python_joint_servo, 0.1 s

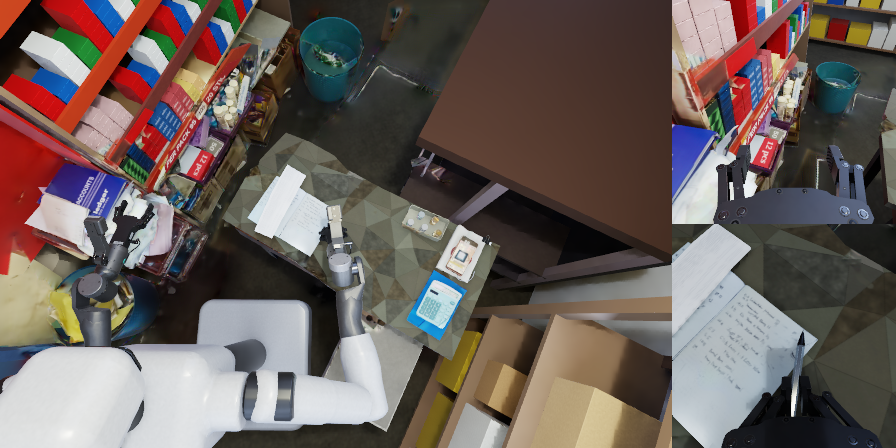R joints -15 43 1 -108 44 46 -4, 430 -345 69, 67 10 -74, 14 -99 -1, 8. L joints 21 8 -4 -121 -8 24 -8, 470 229 192, 96 -14 -26, -14 -99 1, 72. Camera 143 -358 1225, 24 0 -97, -1 -100 0
right.servo_j([-0.253, 0.753, 0.010, -1.885, 0.770, 0.806, -0.062])
right.gripper.move(0.008)
left.servo_j([0.371, 0.143, -0.077, -2.104, -0.146, 0.417, -0.132])
left.gripper.move(0.072)

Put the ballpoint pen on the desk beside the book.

right.servo_j([-0.327, 0.888, 0.057, -1.798, 0.760, 0.688, 0.126])
right.gripper.move(0.000)
